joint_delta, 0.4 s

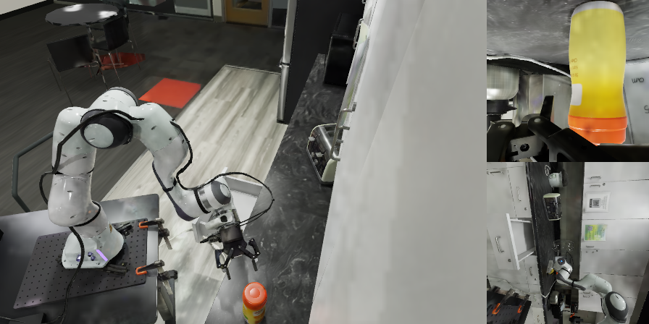R joints 5 24 -17 -131 -92 123 151, 500 -292 123, 10 -91 -40, 99 11 0, 88. Camera 401 -735 1050, 16 72 -68, 98 -22 0

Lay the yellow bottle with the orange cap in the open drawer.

R453574480565449545518500
